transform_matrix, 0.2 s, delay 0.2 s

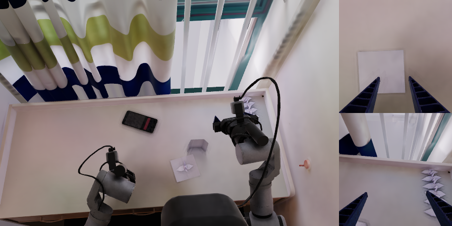R 535 -227 192, 80 11 -59, 13 -99 1, 103. L 353 222 52, 38 7 -92, 16 -99 -1, 54. Camera 41 34 1228, 45 -2 -89, -7 -100 -1
right matrix: 0.579 0.134 0.804 0.535 0.083 -0.991 0.105 -0.227 0.811 0.006 -0.585 0.192; gripper: 0.103
left matrix: 0.911 0.157 0.383 0.353 0.140 -0.988 0.071 0.222 0.389 -0.011 -0.921 0.052; gripper: 0.054

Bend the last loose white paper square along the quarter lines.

left matrix: 0.916 0.162 0.367 0.352 0.142 -0.987 0.081 0.224 0.375 -0.022 -0.927 0.049
